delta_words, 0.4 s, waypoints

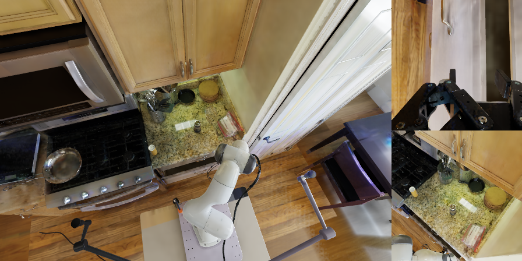R 197 1587 438, -55 78 30, -24 -50 83, 59. Camera 1400, 0 90 44, 100 0 0

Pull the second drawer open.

R right 13 down 5 away 9 tipnear 1 tipright 2 open 1
